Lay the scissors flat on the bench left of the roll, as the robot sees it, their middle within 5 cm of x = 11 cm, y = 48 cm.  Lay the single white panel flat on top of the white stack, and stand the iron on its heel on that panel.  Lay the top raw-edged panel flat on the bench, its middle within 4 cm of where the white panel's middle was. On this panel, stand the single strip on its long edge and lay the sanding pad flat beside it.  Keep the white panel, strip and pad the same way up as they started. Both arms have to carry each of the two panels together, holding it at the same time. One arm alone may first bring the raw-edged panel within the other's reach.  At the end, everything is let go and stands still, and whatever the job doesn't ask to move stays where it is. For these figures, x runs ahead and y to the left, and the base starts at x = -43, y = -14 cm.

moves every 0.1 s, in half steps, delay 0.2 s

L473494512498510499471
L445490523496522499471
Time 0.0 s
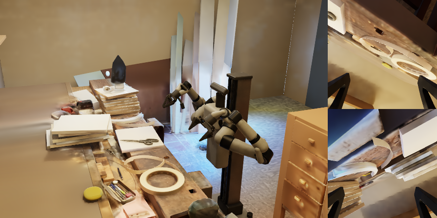C521 R497691761428563472500459409089e572718826 L540689641426562474559542432089e637717639

L450488521496520499484
L452488521496518499500
L440488526496522499500
L435488528494526498500
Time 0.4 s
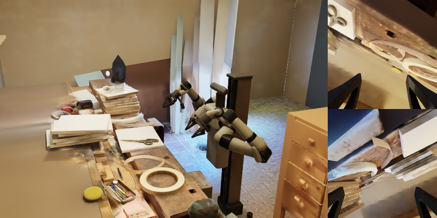C521 R497691761428563472500459409089e572718826 L531687645424563483551542425059e632711633

L437488529494526498500
L436490531492526497500
L436492531493526495500
L436492531491526495500
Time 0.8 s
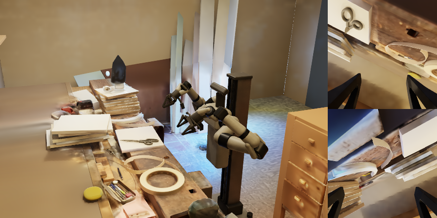C521 R497691761428563472500459409089e572718826 L518685650423563495538540416059e623701627

L434494530491526495500
L440498532491526495500
L440502532489524494500
L437504533487526493500
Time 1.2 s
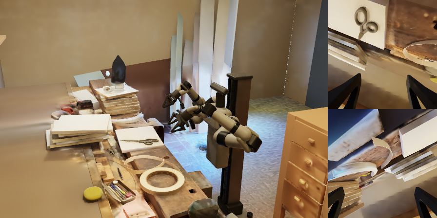C521 R497691761428563472500459409089e572718826 L504684655425566506524535409059e612688623

L443504531488524492500
L444508531487522489500
L439512534485524488500
L450514529484522490500
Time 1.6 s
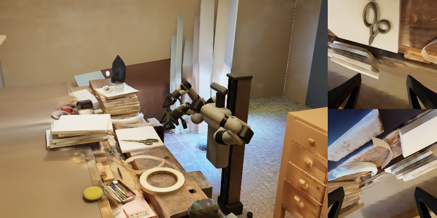C521 R497691761428563472500459409089e572718826 L491684661430570513509527404059e598675624

L453522530483520488500
L450528529482522485500
L462526525484516486500
L473530522486512486500
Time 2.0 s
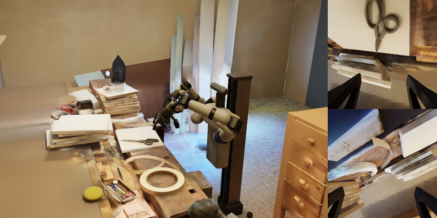C521 R497691761428563472500459409089e572718826 L481687665437576514498517402059e587667628

L476530519486512485500
L477530517486512485500
L486524514489510490500
L492520510491506490500
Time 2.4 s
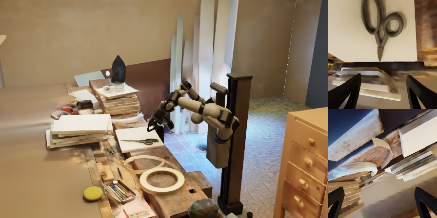C521 R497691761428563472500459409089e572718826 L476692669445583512492509401059e577661634

L496520505491504490500
L495520507493504491500
L497516508494504492500
L497516503494504492500
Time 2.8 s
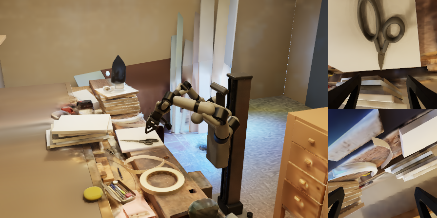C521 R497691761428563472500459409089e572718826 L474696671451586509489504401059e571659638

L498516506494504492500
L496516505494504492500
L499512504496502494500
L501506503
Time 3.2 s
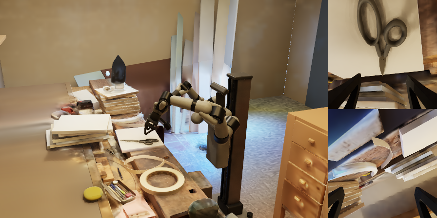C521 R497691761428563472500459409089e572718826 L473699671455589507488502401059e569658640

hold
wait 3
L489526502
L479546505
L479546505
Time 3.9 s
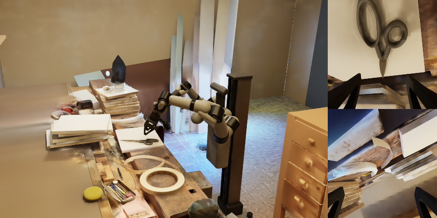C521 R497691761428563472500459409089e572718826 L472699671455589506488501401059e567658641

L482538509
L481526506500500500500
L483524507
L485524505
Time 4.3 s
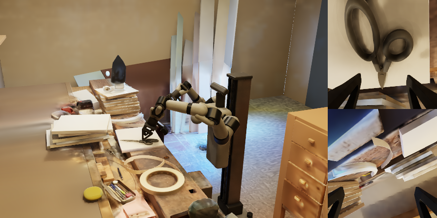C521 R497691761428563472500459409089e572718826 L469708672456590505488500401059e564661641

L490516503
L491510501
L491508501
L490514503
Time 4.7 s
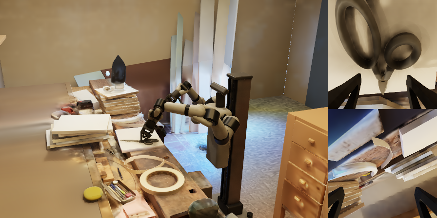C521 R497691761428563472500459409089e572718826 L467711673457590505488499401059e562663642

L490516503
L490514505
L490508503
L495502502
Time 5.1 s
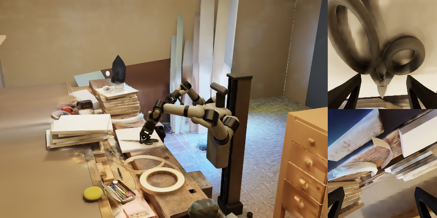C521 R497691761428563472500459409089e572718826 L466714673457590505488499401059e561664642

L497500503e501494503
hold
hold
hold
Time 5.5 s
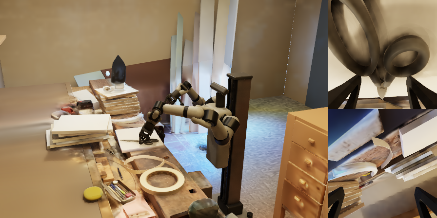C521 R497691761428563472500459409089e572718826 L465714673456590505488500401059e561664642

hold
L499498502500502500460
L500500500500500500460
L500500500500500500460
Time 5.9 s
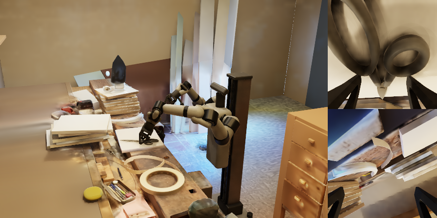C521 R497691761428563472500459409089e572718826 L465714673456590505487500401035e561663642

L501500498500500500475
L501500498500500500475
L500500500500500500475
L500478500
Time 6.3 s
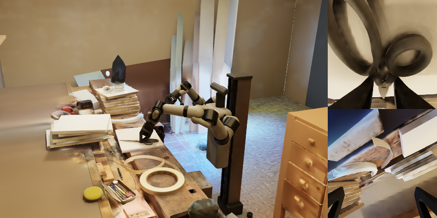C521 R497691761428563472500459409089e572718826 L465714673456590505487500401026e561663643

L500456500
L498428499
L497412501
L499444502
L501480504
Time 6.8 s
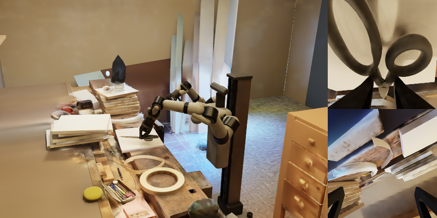C521 R497691761428563472500459409089e572718826 L465703673456590505488500401026e561659645

hold
hold
hold
hold
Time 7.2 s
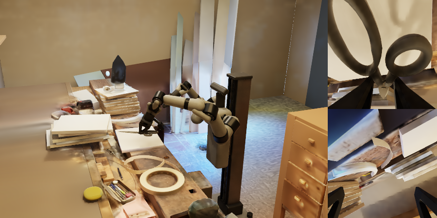C521 R497691761428563472500459409089e572718826 L465700673455589505488499401026e561657646

B500505498
B500510498
B500514497
B500518498
B500519497
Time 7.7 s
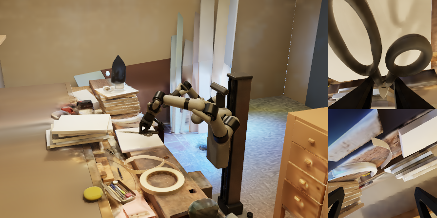C521 R497691760428563472500459409089e573718824 L465700672456589505487499401026e561657645

B500519498
B499519498
B499519497
B500519497
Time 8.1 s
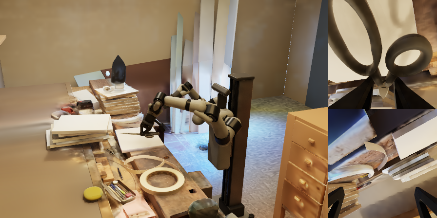C521 R499691755428563472499459409089e575718819 L467700667456589505487499401026e563657640

B500519497
B500519497
B499519497
B499519497
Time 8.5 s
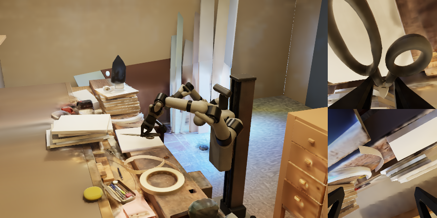C521 R501691751428563472499459409089e577718815 L468701664456589506486499401026e564657636

B500519497
B500519497
B500518497
B500518497
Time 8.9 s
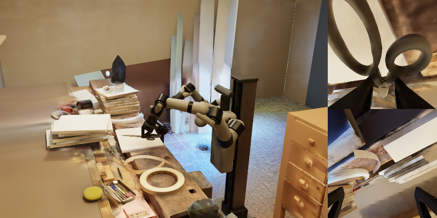C521 R503691747428563473498459409089e579718811 L470701660456589506486499401026e565657632

B500518497
B500519497
B500519497
B500519497
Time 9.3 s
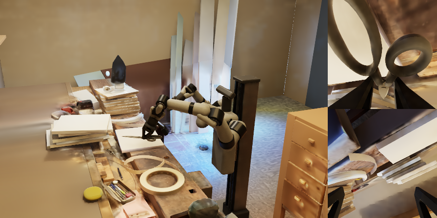C521 R505691743427563473498459409089e581718806 L471701656456589506485499401026e566657627

B500519498
B500519498
B500519497
B500519497
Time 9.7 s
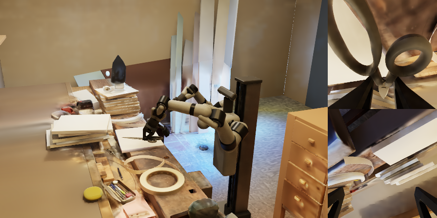C521 R506691739427563474497459409089e584718802 L472701652456589506485499401026e567657623

B500519497
B500519497
B501519497
B501519497
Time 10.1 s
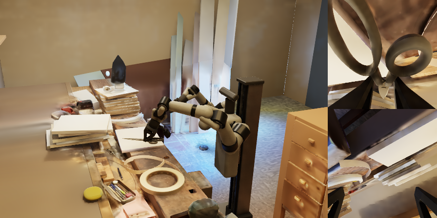C521 R509691734427563474497459409089e586718797 L474701648456589507484499401026e568657618

B501519497
B500519497
B500519497
B500519497
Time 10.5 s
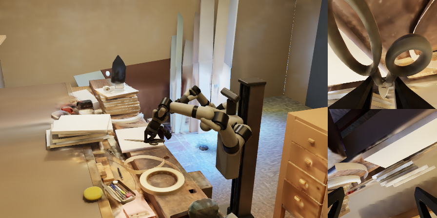C521 R510691730427563475496459409089e588718792 L475701644456589507483499401026e569657613

B501519497
B501519497
B501519497
B501514498
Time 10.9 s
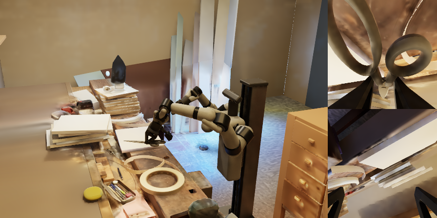C521 R512691727427563475496459409089e590718788 L476701640456589507483499401026e570657610

B500509499
hold
hold
hold
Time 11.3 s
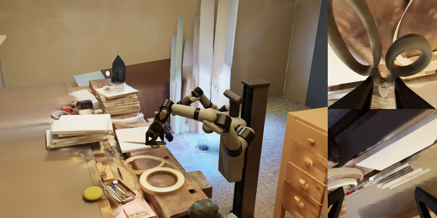C521 R513691724427563475495459409089e591718785 L477701638456589507483499402026e572656606

hold
L513468471500494500490
L526438441500486500490
L531412417499480504490
L533406416498480506490
L538418415497480503490
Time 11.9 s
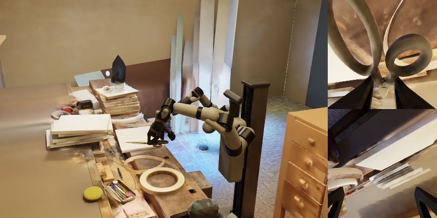C521 R513691724427563475495459409089e591718785 L481692629457590505490501401026e575653605

L541426412497480503490
L535438425497482503490
L530450436499484504490
L530460442498484501490
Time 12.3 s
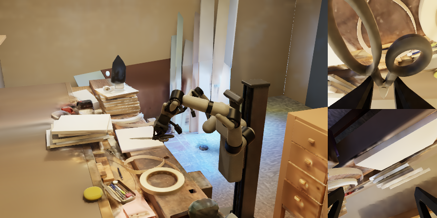C521 R513691724427563475495459409089e591718785 L489679612456590499504501400026e583648603

L520472460498490501490
L521472458497490503490
L529474446498486501490e527480502
L535474433498480499490e530476503
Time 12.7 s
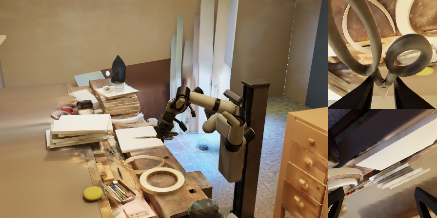C521 R513691724427563475495459409089e591718785 L493673603456590496511501401026e588645602

L521478465498490501490
L522484467498490501490
L531490445498484499490
L538488430498480499490
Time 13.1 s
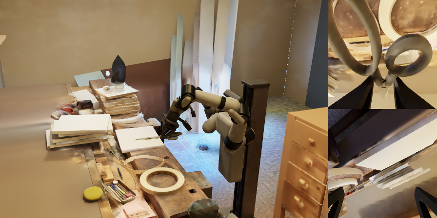C521 R513691724427563475495459409089e591718785 L499669591457590490524501403026e592642601

L523490459498488501490
L524494461498488501490
L530502448498484501490
L537508432498478501490
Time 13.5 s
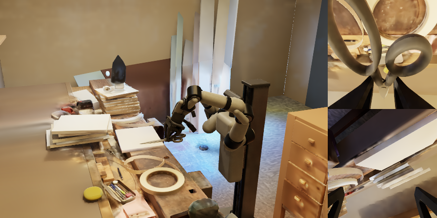C521 R513691724427563475495459409089e591718785 L505669581459590486533501406026e597641600

L521504456498486501490e521490500
L520506460498488501490e520492502
L526512455498484501490
L532520441498480501490
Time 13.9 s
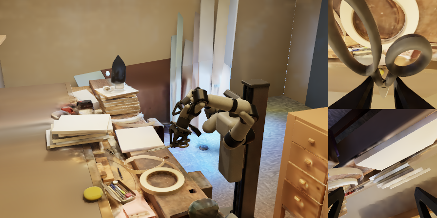C521 R513691724427563475495459409089e591718785 L510671572460590482542500409026e601641598

L523514457496486499490
L519518464498486501490
L526526455496482501490
L534536443498480499490
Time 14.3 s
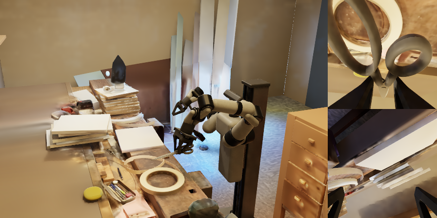C521 R513691724427563475495459409089e591718785 L516676562463590477554501416026e606643596

L520524462498488499490
L516524467498488501490
L523536459496484501490
L532550449498480499490
